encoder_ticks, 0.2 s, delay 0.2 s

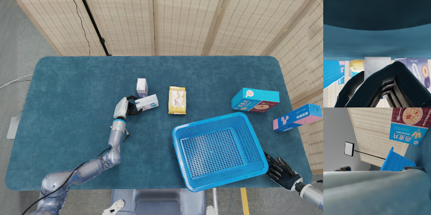R joints 14 -73 -11 -35 50 -71 20, 310 -464 104, 82 49 31, 36 -2 -93, 99, tips -12 72 137, -19 157 139, -24 80 87, -36 83 68, -53 81 63. L joints -55 -117 -27 -46 34 47 -9, 557 97 30, 35 -85 -40, 93 38 1, 38, tips 2 92 120, 19 125 141, 23 76 89, 35 81 71, 51 82 61. Camera 220 -12 840, 38 0 -93, 2 -100 1
2206,1212,1919,1654,2616,1239,2277,99,-12,72,137,-19,157,139,-24,80,87,-36,83,68,-53,81,63,1422,714,1738,1520,2440,2586,1945,38,2,92,120,19,125,141,23,76,89,35,81,71,51,82,61

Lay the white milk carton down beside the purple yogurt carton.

2163,1153,1926,1692,2637,1184,2365,105,-12,73,136,-19,157,139,-24,80,87,-36,83,68,-53,81,63,1419,716,1745,1517,2433,2589,1943,0,2,92,120,19,126,142,23,76,89,35,81,71,51,82,61
